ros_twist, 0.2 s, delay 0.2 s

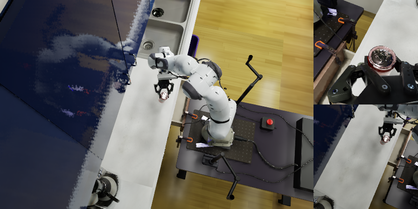R 383 -145 137, -20 73 -65, 92 37 14, 58. Camera 271 525 1711, 9 -36 -93, -97 -24 0

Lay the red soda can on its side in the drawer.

twist: {linear: {x: -0.088, y: -0.184, z: -0.015}, angular: {x: -0.13, y: -0.30, z: 0.91}}
gripper: {position: 0.017}
